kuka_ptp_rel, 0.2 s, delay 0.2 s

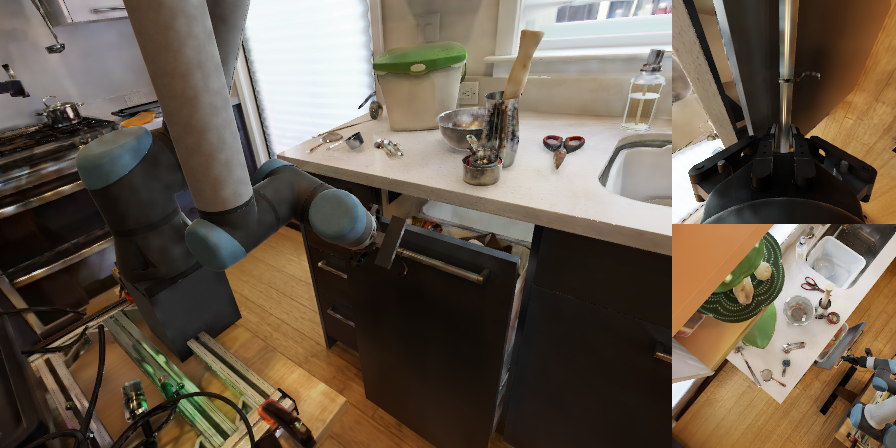R joints -262 -53 146 -162 -45 -10, 342 -224 -70, 67 34 -66, -70 0 -72, 20. Camera -165 -643 369, 60 62 -51, 65 -74 -13

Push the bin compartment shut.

PTP_REL {A1 1.91, A2 0.79, A3 -1.07, A4 -1.42, A5 0.78, A6 2.01}
GRIP(20.1)
